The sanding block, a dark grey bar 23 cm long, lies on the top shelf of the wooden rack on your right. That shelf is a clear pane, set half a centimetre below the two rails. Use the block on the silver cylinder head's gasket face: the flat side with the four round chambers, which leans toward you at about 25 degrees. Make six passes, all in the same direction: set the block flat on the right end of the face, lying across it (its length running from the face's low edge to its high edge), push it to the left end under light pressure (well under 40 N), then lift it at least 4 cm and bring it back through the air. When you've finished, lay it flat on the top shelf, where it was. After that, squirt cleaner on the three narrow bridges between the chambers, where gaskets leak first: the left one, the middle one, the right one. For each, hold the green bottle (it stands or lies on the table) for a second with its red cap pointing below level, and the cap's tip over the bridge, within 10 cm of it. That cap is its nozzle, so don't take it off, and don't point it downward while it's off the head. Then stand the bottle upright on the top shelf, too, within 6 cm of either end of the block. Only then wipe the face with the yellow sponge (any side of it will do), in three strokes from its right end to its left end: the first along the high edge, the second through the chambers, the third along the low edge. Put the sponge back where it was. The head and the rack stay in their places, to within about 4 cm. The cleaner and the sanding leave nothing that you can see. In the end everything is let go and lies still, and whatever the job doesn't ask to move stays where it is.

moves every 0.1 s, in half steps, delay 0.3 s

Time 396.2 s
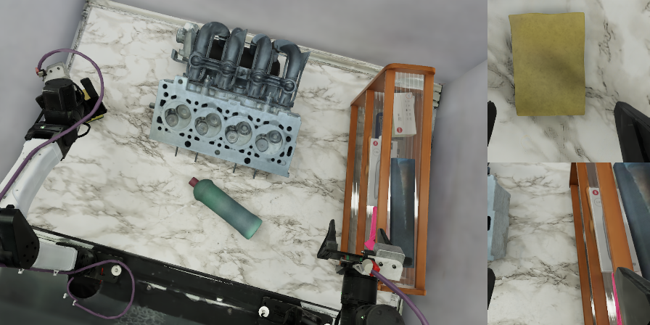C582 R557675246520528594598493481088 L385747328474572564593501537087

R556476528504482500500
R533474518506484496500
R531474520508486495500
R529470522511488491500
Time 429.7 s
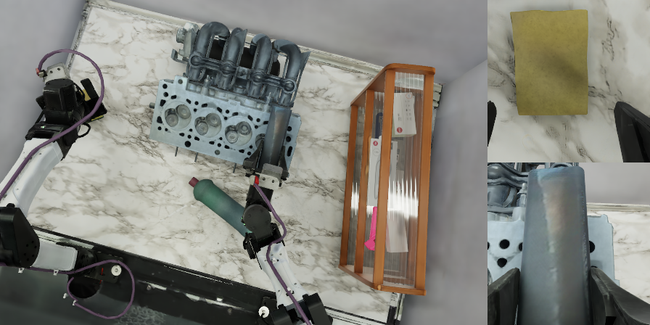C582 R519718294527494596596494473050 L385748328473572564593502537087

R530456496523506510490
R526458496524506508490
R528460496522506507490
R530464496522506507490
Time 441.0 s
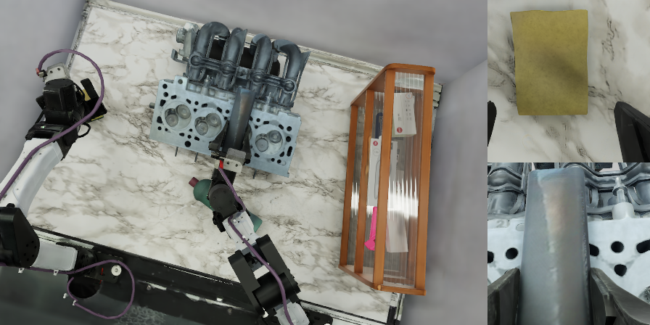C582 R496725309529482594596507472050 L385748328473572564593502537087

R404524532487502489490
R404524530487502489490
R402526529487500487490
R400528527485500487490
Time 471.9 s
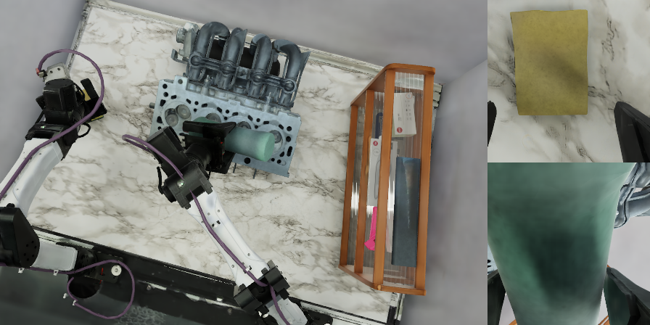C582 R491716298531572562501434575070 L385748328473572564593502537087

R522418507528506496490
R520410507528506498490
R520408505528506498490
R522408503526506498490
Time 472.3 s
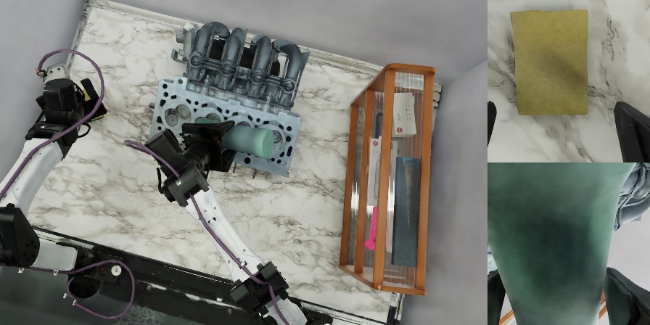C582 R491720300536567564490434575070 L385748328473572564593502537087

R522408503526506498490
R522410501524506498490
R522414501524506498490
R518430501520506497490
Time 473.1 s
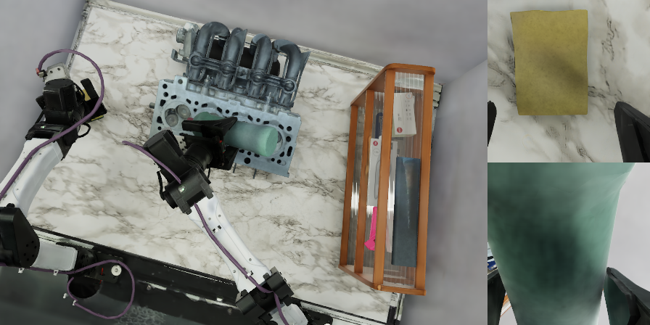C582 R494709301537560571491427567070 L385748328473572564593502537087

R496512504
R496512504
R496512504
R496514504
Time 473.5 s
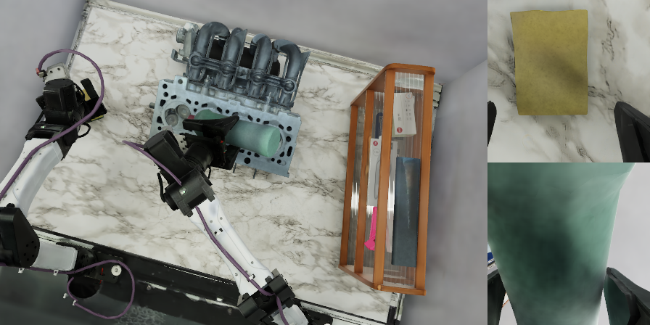C582 R494707301539558572491425565070 L385748328473572564593502537087

R498518502
R498518500
R500514498
R500508498
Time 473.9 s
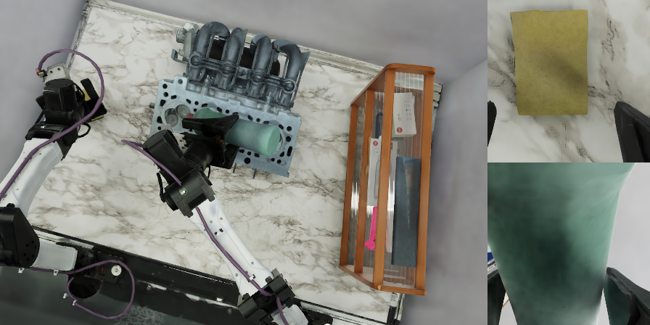C582 R494706301538557572491424565070 L385748328473572564593502537087

R500504496
R500504496
R500504498
hold
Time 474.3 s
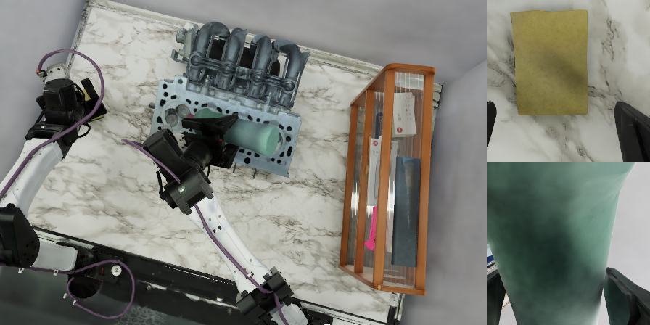C582 R494708301539558572491425566070 L385748328473572564593502537087

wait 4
R521502491
R541502485
R564502476
R580480475504498504490
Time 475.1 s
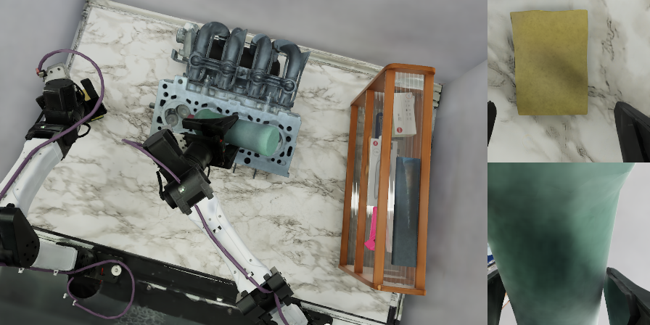C582 R494708301539558571491425566070 L385748328473572564593502537087

R587454482513498509490
R583446486517498509490
R563454490515496509490
R544468497512494507490
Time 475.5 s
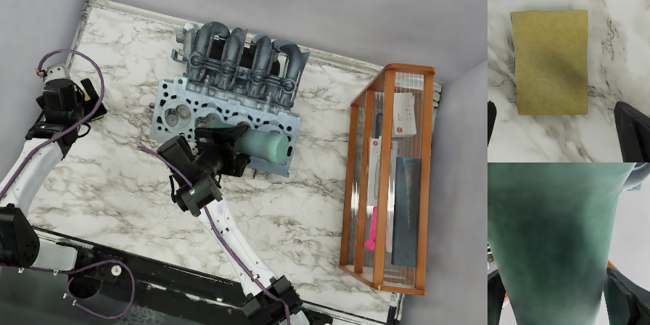C582 R502715296541562567488431571070 L385748328473572564593502537087

R520478503510494505490
R510484505508494505490
R504482504508496505490
R504480502508496505490
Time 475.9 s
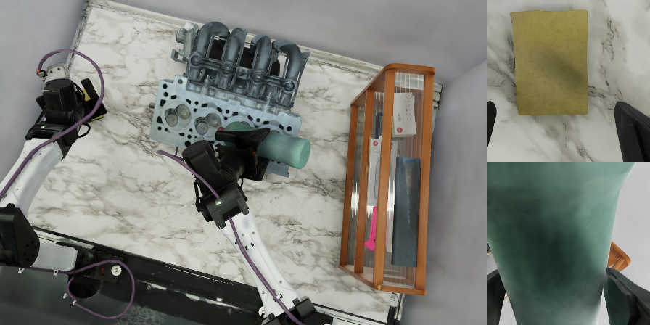C582 R512711294540560569490428569070 L385748328473572564593502537087

R504480502508498505490
R504480500508498505490
R506480500508498505490
R506482500506498502490
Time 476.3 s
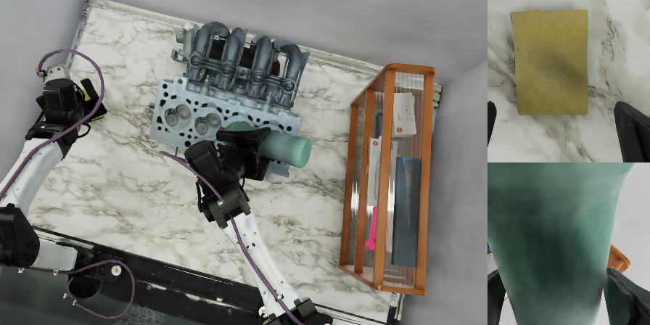C582 R513711294540560569490428569070 L385748328473572564593502537087

R504488502
hold
R498506502
R498508500
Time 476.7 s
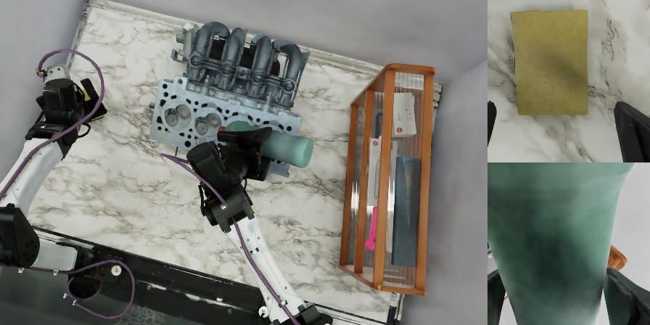C582 R513708294538559571490426566070 L385748328473572564593502537087

R498508500
R498508500
R520508493
R541508487
R563504480
R571488481
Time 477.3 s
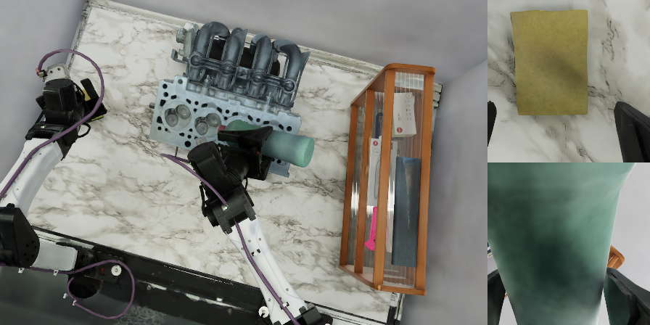C582 R513708294538558572490425566070 L385748328473572564593502537087

R555474488508500503490
R539474493508498505490
R526484496506496502490
R524494496
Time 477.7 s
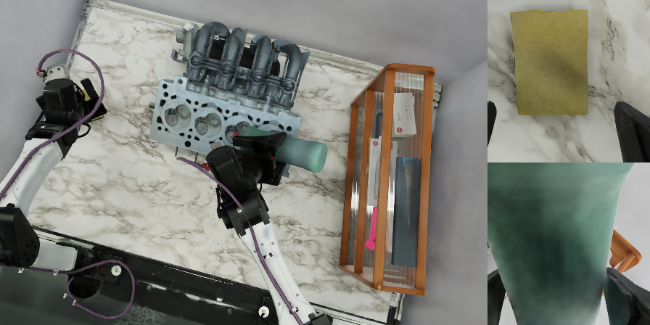C582 R523711291539560569490428569070 L385748328473572564593502537087

R524496494
R520492495
R512488499
R510488499
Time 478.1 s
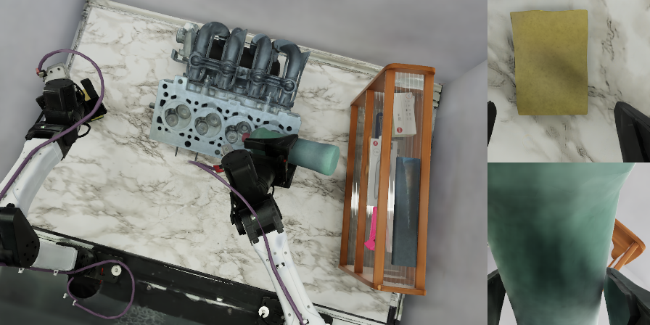C582 R529710290539560570490427567070 L385748328473572564593502537087

R512490499
R516492497
R516492497
R510490499
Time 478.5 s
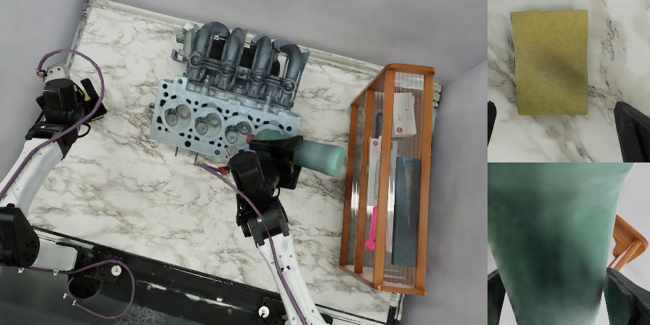C582 R531709289539559571490427567070 L385748328473572564593502537087

R504490500
R500492502
R500492502
R500492502
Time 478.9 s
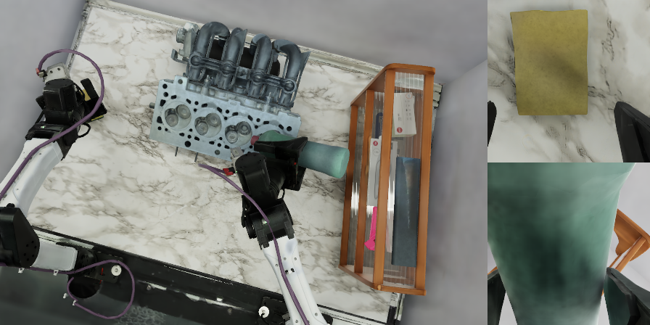C582 R533710288539560570490427567070 L385748328473572564593502537087

R500492502
R500492502
R500494500
hold
hold
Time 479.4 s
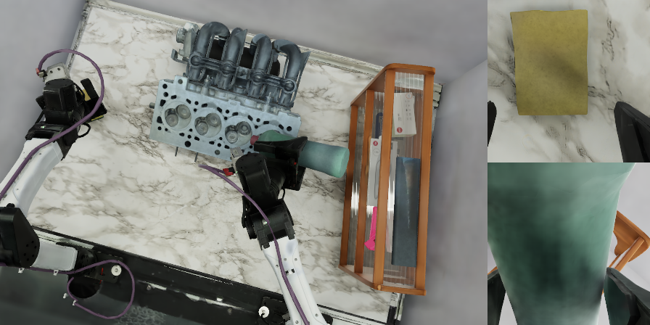C582 R533709288538559571490426567070 L385748328473572564593502537087

hold
hold
hold
hold
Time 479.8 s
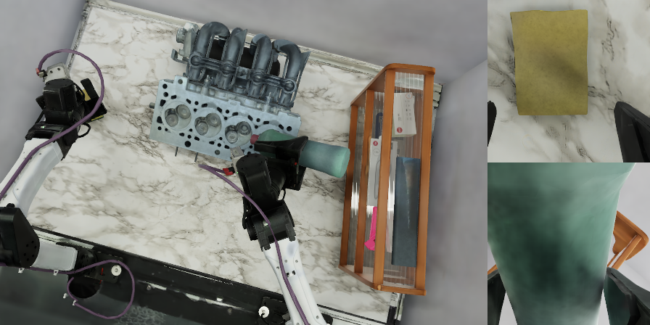C582 R533708288538559572490425566070 L385748328473572564593502537087

R508474501507502515490
R514448499516504527490
R522422499525506540490
R524398500531508546490
R518390503535506550490
R512396505533506552490
R508416503529504552490
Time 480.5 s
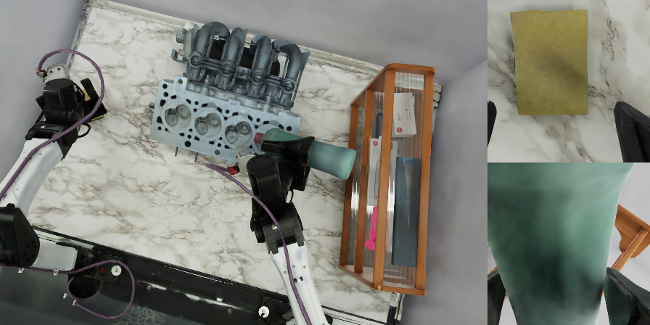C582 R537704288533558574499422562070 L385748328473572564593502537087

R504430502527502552490
R508428503525500546490
R512414503523500542490
R518396505527502544490
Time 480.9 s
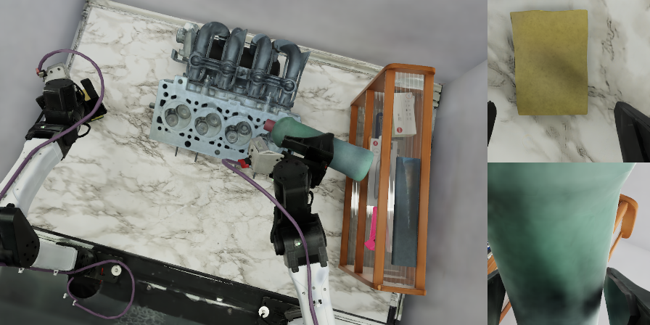C582 R541690288525552582520415548070 L385748328473572564593502537087

R520388505531502548490
R520396503533502550490
R520406503531500552490
R520410503532500554490
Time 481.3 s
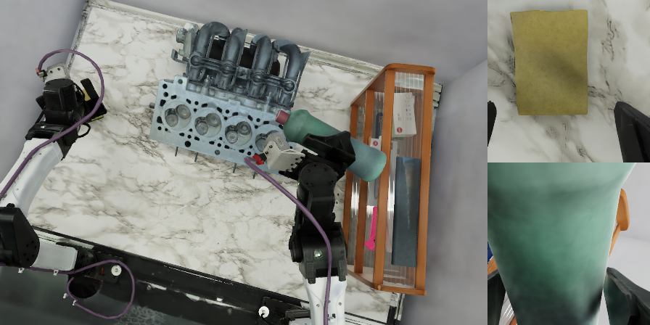C582 R546680288519547586537415538070 L385748328473572564593502537087

R520402505534498554490
R524402508536498557490
R523404512536496555490
R529410516534496556490
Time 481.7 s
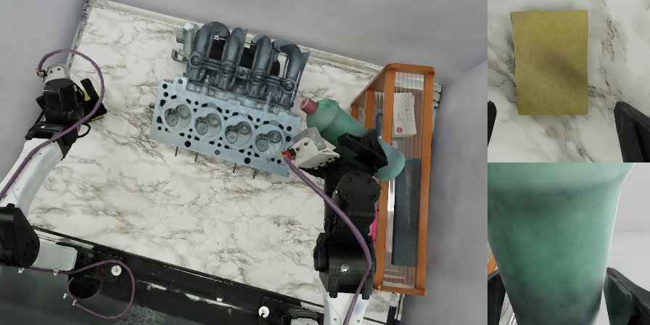C582 R553669288515540591554420526070 L385748328473572564593502537087

R530420524534496554490
R538428531534494554490
R544434533534494554490
R552438534538494555490
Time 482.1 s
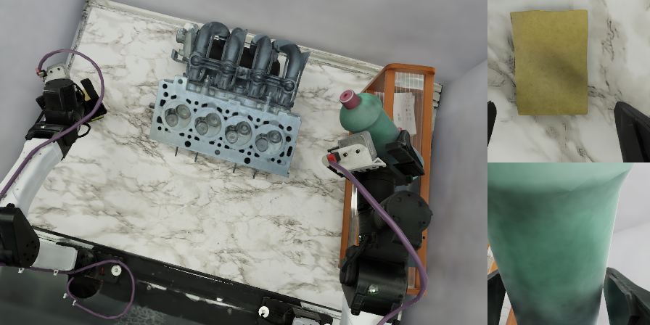C582 R562655286512526596574434508070 L385748328473572564593502537087

R558438534542494553490
R558452534545494551490
R560468536545494549490
R557502540541492549490
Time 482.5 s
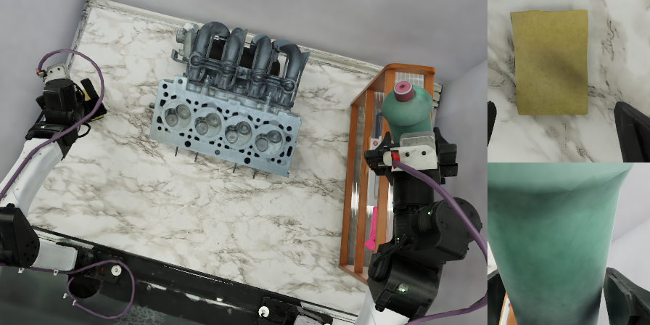C582 R572650287512519598587451499070 L385748328473572564593502537087

R555530540539492551490
R534520534529492538490
R520518529530492530490
R508506525531492522490
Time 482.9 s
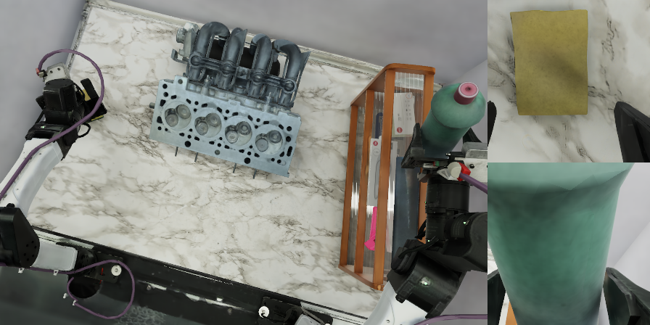C582 R585647288514502599596476487070 L385748328473572564593502537087

R509512521529494520490
R505502512521496513490
R497488508520496505490
R494480506518494499490
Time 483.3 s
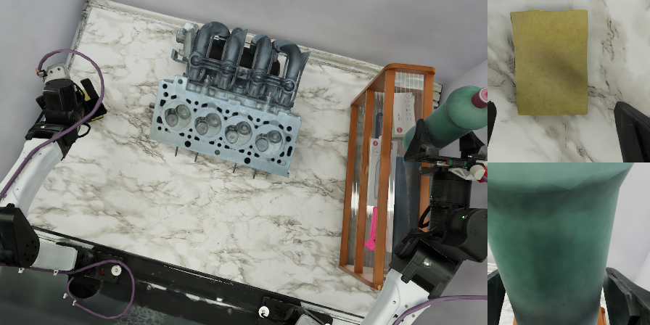C582 R590655291514497599599493486070 L385748328473572564593502537087

R494492506514494499490
R492496503510494499490
R492494501510496497490
R490492501510496497490
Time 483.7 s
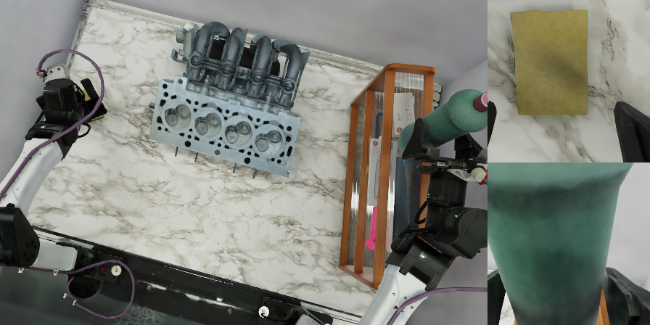C582 R592660292515493599599500485070 L385748328473572564593502537087

R490492499510496497490
R490488499510496497490
R490478499510496497490
R490472499510496497490
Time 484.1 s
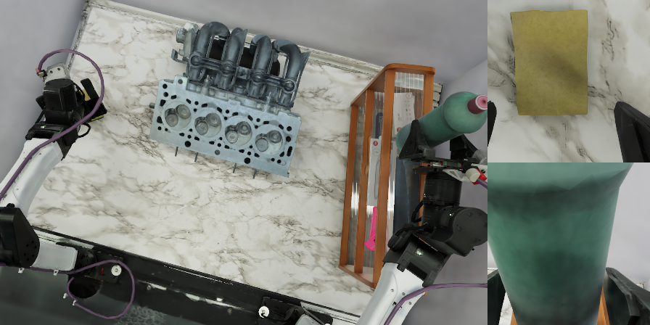C582 R592664293515493599599501485070 L385748328473572564593502537087

R490470499510496497490
R490470499510496497490
R490472499510496497490
R490474499508496497490
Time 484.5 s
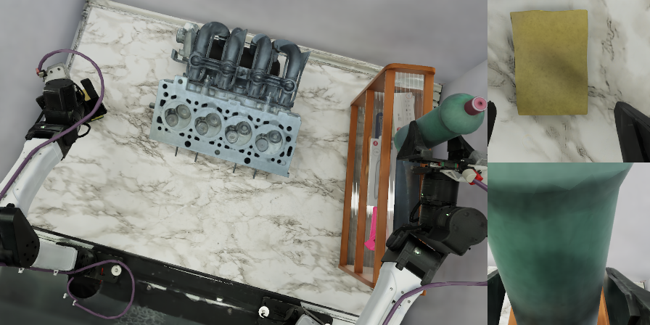C582 R592666293515493599599501485070 L385748328473572564593502537087

R492482499506496498490
R494490500
R496498502
hold
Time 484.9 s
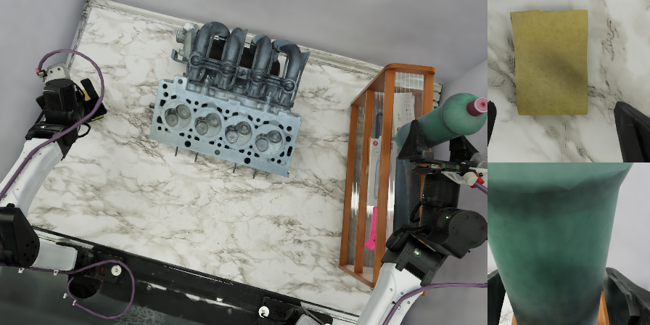C582 R592663293514489598599500486070 L385748328473572564593502537087

hold
hold
R502516504
R503530508500500502490
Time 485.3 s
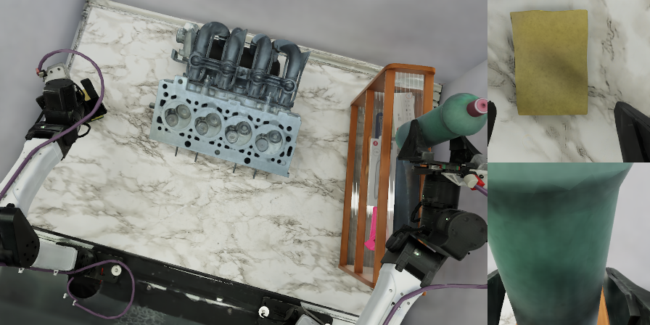C582 R591662292513488598599500487070 L385748328473572564593502537087

R504536506
R502542506
R502536506
R502528504
R502520504
R502520504
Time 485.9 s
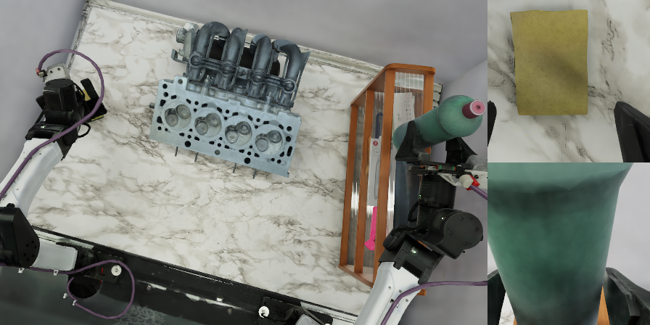C582 R591666293513488598599501487070 L385748328473572564593502537087

R502520504
R502520504
R502520504498500504519
R502520504496500504519
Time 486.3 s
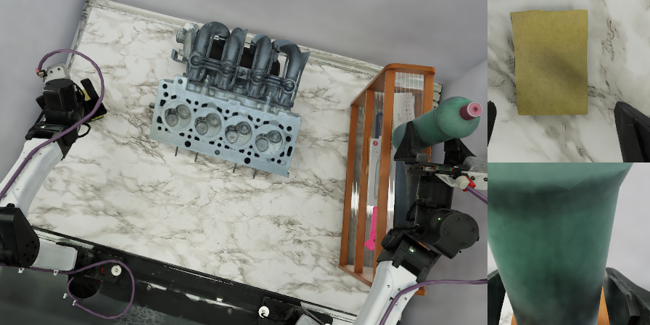C582 R591667293513486598599500487070 L385748328473572564593502537087

R502518504496500504518
R502528504494500506500
R502532504492500505500
R502532504492500505500
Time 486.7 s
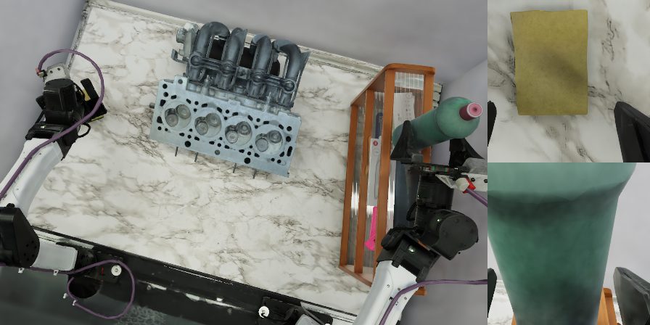C582 R591665293512484598599499487086 L385748328473572564593502537087

R502526504492500505500
R502518504494500504500 L496518506
R502514504494500504500 L491536511
R499506478496500504500 L489554517
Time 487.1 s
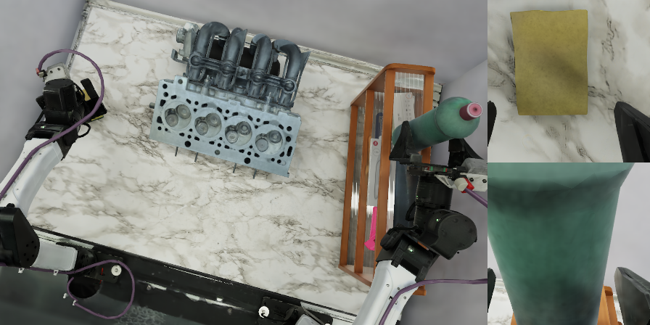C582 R591666293512484598599500487087 L385748328473572564593502537087

R495496452 L485572519
R495492454 L485562511
R494478441 L487554511
R494472445 L489542513
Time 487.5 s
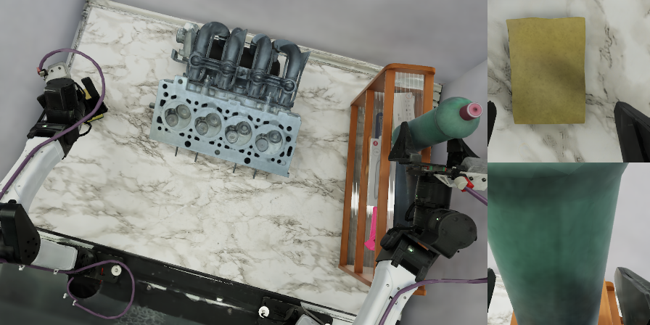C582 R591668292513487598599501488087 L385751330473572564593501537087

R494488445 L491544515
R497494460 L491542507
R496498468 L494534502
R496500472 L496522500
